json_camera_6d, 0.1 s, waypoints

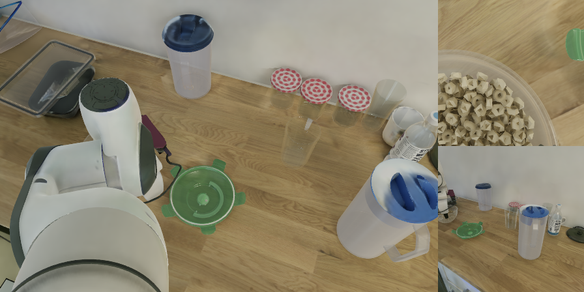R -199 64 804, -11 42 90, 62 73 -27, 5. Camera 806, 0 -54 -84
{"arm": {"position": [-0.199, 0.064, 0.804], "rotation": [0.774, -0.533, 0.343, 0.625, 0.732, -0.272], "gripper": 0.005}}

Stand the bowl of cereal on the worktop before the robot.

{"arm": {"position": [-0.174, 0.053, 0.755], "rotation": [0.773, -0.534, 0.342, 0.625, 0.734, -0.267], "gripper": 0.000}}
